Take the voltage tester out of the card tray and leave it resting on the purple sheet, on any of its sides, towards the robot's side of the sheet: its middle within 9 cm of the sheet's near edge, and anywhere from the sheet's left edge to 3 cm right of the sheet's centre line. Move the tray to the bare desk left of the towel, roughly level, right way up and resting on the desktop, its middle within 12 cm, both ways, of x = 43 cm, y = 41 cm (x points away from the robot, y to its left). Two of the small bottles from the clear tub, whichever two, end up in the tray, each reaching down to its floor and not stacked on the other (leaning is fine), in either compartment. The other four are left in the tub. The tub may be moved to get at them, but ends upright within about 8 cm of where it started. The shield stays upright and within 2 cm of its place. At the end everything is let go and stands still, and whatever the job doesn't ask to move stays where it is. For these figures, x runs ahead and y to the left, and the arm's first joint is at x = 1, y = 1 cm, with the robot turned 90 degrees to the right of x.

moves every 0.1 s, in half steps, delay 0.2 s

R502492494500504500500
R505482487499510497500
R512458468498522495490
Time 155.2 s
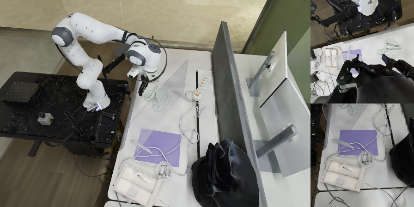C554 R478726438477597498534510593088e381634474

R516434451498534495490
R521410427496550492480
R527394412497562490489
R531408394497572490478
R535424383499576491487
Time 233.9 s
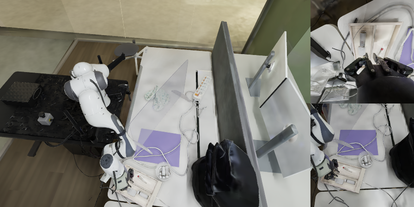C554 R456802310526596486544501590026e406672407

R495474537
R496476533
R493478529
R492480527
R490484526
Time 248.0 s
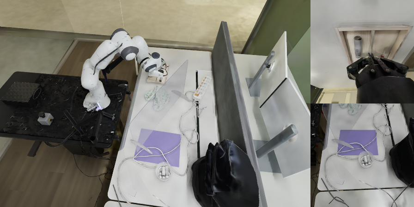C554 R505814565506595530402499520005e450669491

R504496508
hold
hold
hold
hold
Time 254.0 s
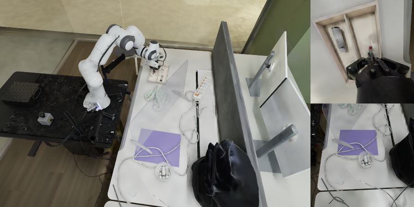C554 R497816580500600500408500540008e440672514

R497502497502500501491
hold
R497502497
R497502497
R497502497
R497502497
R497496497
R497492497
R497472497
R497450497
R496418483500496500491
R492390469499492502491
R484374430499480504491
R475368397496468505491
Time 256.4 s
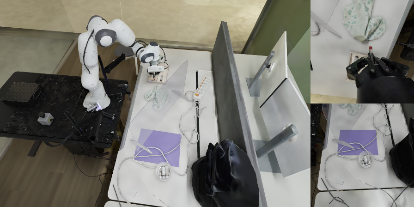C554 R496785523500600499400500490008e418642484

R466490312501478498491
R468496317501482496491
R466512329500492494491
R466526340501500492491
R465548354500510487491
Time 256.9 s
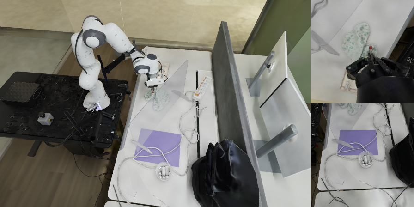C554 R492786487500600499402500480008e412639476

R466564363501518485491
R467578372501524485491
R469588373501528485491
R469580373499530487491
R469572373497530486491
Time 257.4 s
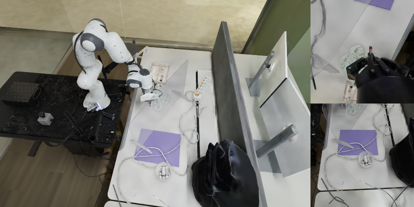C554 R486799457511599498401511497008e418642467

R468554375497530486491
R467538377496530483491
R465524378496530483491
R462516379494530483491
R464512386495528485491
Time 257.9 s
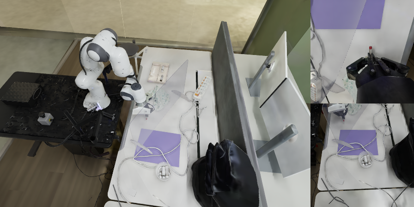C554 R481808436520598493404521517008e427648456

R465510393495526485491
R473510402497524486491
R476510410499524487491
R486514422500520489491
R494516431500518489491
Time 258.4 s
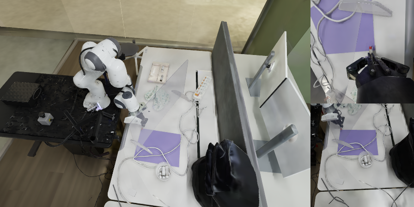C554 R473810415528595484412532535008e428653443

R503520448501512492491
R507522460500508494491
R511522472501506496491
R512522479
R513516483
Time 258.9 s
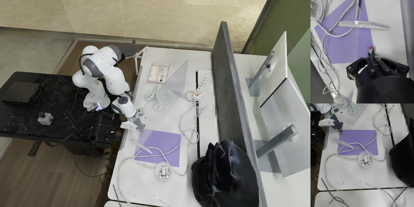C554 R472813407530593482416535541008e428657436

R511512487
R509506488
R506504489
R505500491
R504500491
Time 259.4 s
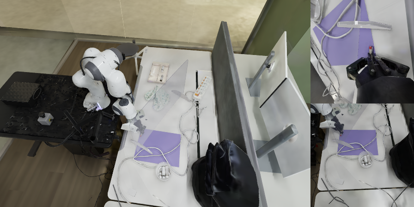C554 R473815406531593482416535541008e430659434

R504498491
R504498491
R503500493
R501500496
hold
R503502503
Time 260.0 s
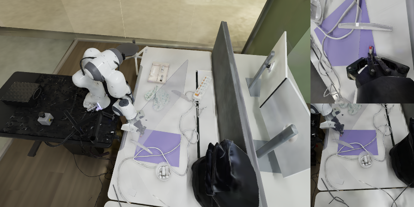C554 R473815405531593481417536541008e430660433

R502502505
R501502503
hold
hold
hold
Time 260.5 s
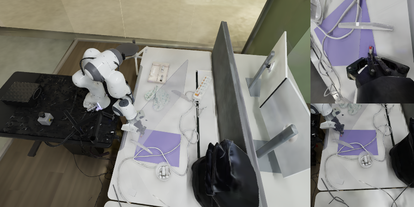C554 R474815405531593482417536542008e429660433

hold
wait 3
R500500500
R500502500
R500504500499498502514
R500504500499498502506
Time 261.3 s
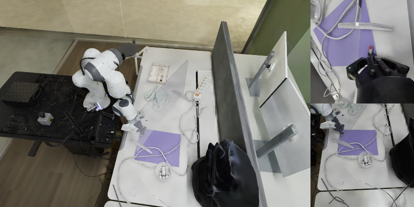C554 R474815405531593482416536542008e429660433

R500502500498498499512
R494502504499498502505
R492502505499498502505
R489504507
R486494508
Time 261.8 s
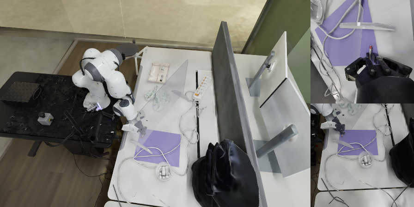C554 R475815404532593482417537541021e429659433

R484486509
R480468514
R474448518
R472422524499500502506
R472400530499500502506
R472392534500500500511
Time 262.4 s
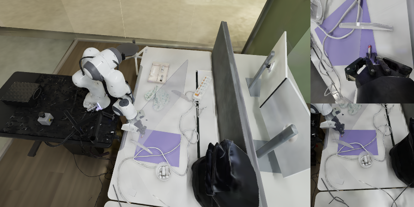C554 R474812405531593482416536541021e426656436

R473392537500500500506
R475410533500502500507
R475428527
R482452521
R485468516
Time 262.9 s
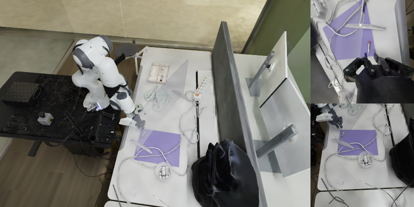C554 R471798410530594482415535540034e416645445

R489480511
R493486508
R493488506
R493488506
R495488507
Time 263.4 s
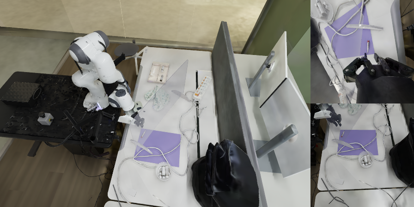C554 R470795411530594482415535540034e412642449

R496490505
R499492504
hold
hold
hold
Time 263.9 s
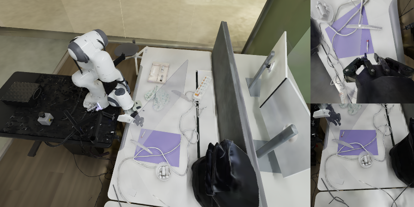C554 R469794412530593482416535541034e411641450

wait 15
R503500497
R503500497
hold
hold
hold
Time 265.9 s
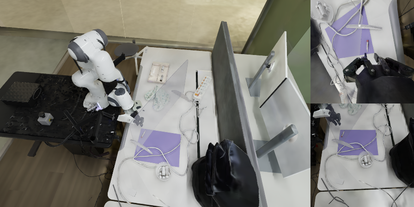C554 R470794411530594482416535541034e411641450

hold
hold
hold
hold
hold
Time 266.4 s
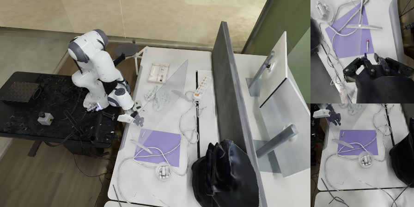C554 R470794411530594482416535541034e411641450

hold
hold
hold
hold
hold
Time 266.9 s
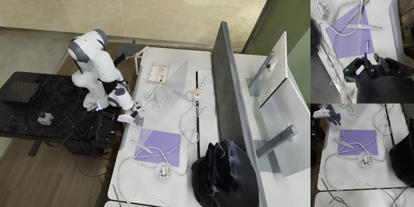C554 R470794411530594482416535541034e411641450

hold
hold
hold
hold
hold
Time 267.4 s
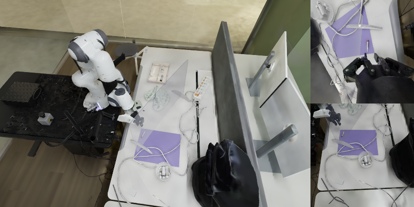C554 R470794411530594482416535541034e411641450

done
